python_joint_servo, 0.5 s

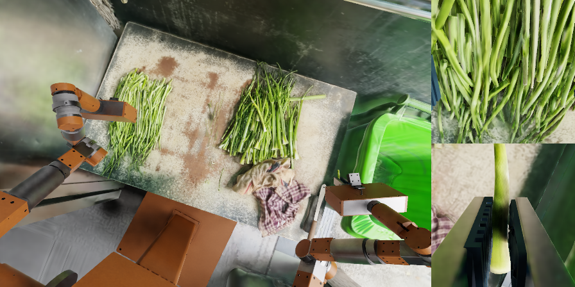R joints 153 -82 -75 -86 0 133 -47, 562 -389 151, 29 10 -95, 53 -85 7, 8. L joints -127 -83 112 -121 -38 150 -70, 421 357 106, 0 0 -100, 38 -92 0, 70. Camera 427 -11 840, 9 5 -99, 46 -89 0
right.servo_j([2.663, -1.430, -1.313, -1.497, 0.006, 2.327, -0.824])
right.gripper.move(0.008)
left.servo_j([-2.224, -1.454, 1.952, -2.118, -0.663, 2.610, -1.229])
left.gripper.move(0.070)

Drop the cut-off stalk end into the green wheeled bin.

right.servo_j([2.767, -1.245, -1.182, -1.228, -0.024, 2.173, -0.826])
right.gripper.move(0.005)
left.servo_j([-2.222, -1.462, 1.964, -2.119, -0.656, 2.613, -1.239])
